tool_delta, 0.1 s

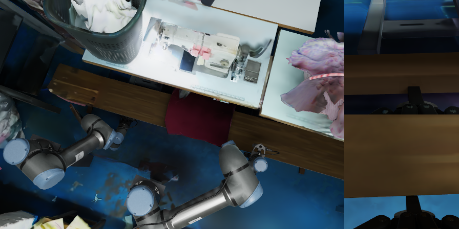R 514 1743 88, 14 96 22, 95 -7 -30, 0. L -310 2016 440, 22 58 78, 96 1 -28, 0. Camera 2155, 0 98 20, 100 0 0

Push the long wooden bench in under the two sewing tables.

R513498500500501499499 L507501506500500500500
